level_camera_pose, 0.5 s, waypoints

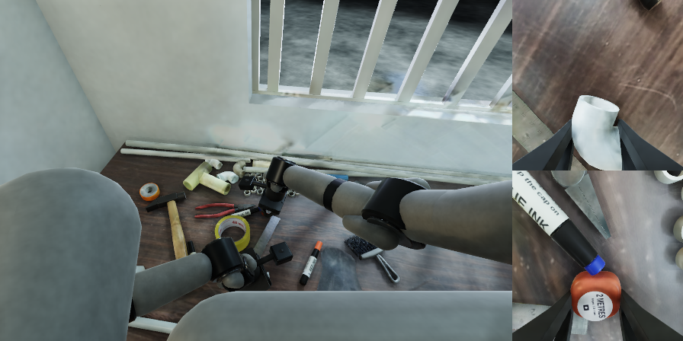R 39 670 475, -15 99 6, 35 0 94, 36. L 8 668 251, 32 94 13, 39 0 -92, 35. Base. Camera 686, 0 72 70, 100 0 0
R510667369485599506535500594036 L502667313532594513539500408035 B500500500

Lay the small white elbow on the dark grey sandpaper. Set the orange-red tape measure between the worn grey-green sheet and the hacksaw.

R509667369484599506534500594000 L502667313531594513539500408000
